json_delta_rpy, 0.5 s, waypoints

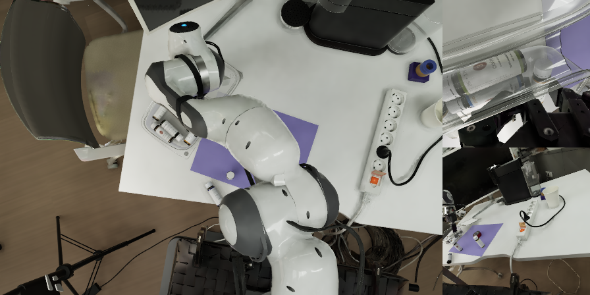R 479 313 25, -58 -10 -81, -42 -82 40, 30. Camera 328 192 1159, 10 3 -99, 17 -99 -1

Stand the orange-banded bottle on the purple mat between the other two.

{"arm": {"position": {"x": 0.3, "y": 0.2, "z": 1.5}, "rotation": {"roll": -0.1, "pitch": 0.0, "yaw": -0.7}, "grip": 0.00}}
